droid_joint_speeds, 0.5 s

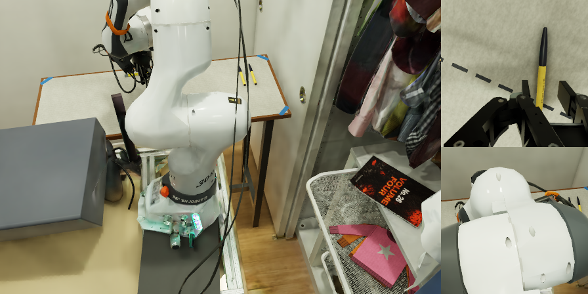R joints 94 28 13 -127 -15 154 86, 516 180 24, -1 1 -100, 83 56 -1, 38. Camera -564 -47 932, 65 -2 -76, -3 -100 0

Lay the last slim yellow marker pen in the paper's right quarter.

[0.05, 0.16, -0.06, 0.07, -0.05, 0.08, 0.05, 0.58]
